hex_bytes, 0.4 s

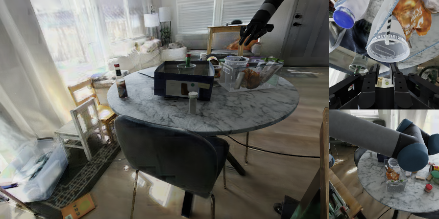R 397 112 867, -62 70 -35, 57 10 -82, 22. Camera 333, -3 48 88, 100 7 0

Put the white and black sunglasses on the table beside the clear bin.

929831920806826817BD5
